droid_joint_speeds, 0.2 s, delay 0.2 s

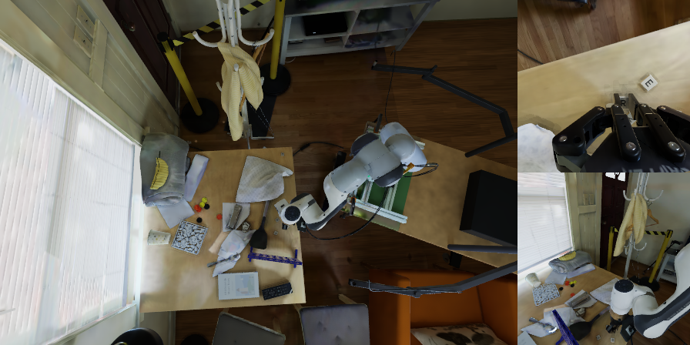R joints 49 37 1 -113 -3 150 45, 387 466 26, 0 -1 -100, -14 99 -1, 18. Camera 494 621 1552, 8 -23 -97, -94 -34 0

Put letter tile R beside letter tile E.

[0.00, 0.04, 0.00, 0.02, 0.00, 0.03, 0.00, 1.00]
